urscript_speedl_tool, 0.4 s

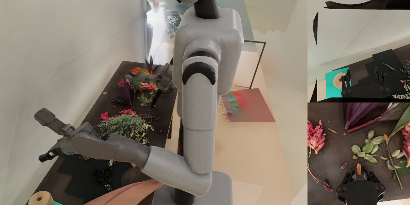R -4 832 1034, -35 93 10, 27 0 96, 23. L -353 618 518, -70 60 39, 48 -1 88, 72. Camera 848, 0 62 78, 100 0 0

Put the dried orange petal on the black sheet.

speedl(in_tool([-0.002, 0.000, 0.006, 0.00, 0.00, 0.00]), a=5) # right
rq_move(168) # right
speedl(in_tool([0.000, 0.000, 0.000, 0.00, 0.00, 0.00]), a=5) # left
rq_move(0) # left
